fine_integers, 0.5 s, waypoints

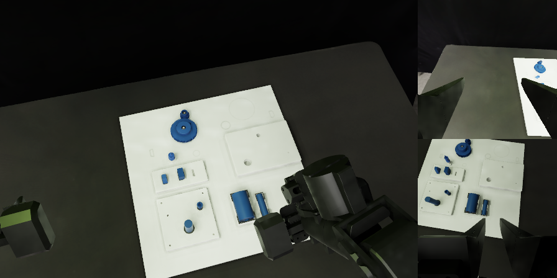R 273 -192 153, 50 7 -86, 14 -99 1, 21. L 347 252 281, 77 0 -64, 1 -100 1, 85. Camera 150 0 760, 43 -12 -90, -26 -97 1
27303,-19203,15255,-29952,-2117,-8131,2101,34684,25165,28134,28417,272,13256,8518

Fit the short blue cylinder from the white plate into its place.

26676,-21520,15655,-29862,-1855,-8445,2310,34692,25222,28154,28418,308,13274,8518
